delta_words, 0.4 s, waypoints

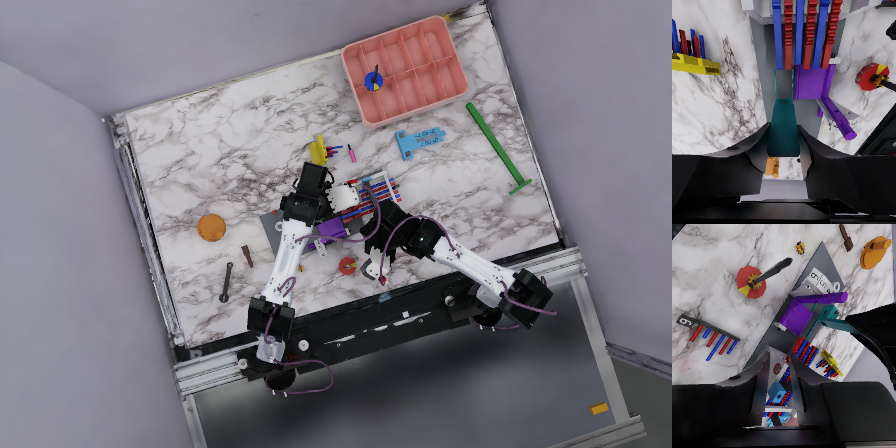R 80 1352 39, -62 76 -21, -75 -49 44, 28. L -61 1341 107, 26 96 10, 35 0 -94, 36. Camera 1462, 0 100 5, 100 0 0

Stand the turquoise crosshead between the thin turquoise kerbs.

R left 1 up 7 near 3 tipaway 1 ccw 1 tipright 1 open 1 L right 4 down 17 away 2 ccw 1 close 36
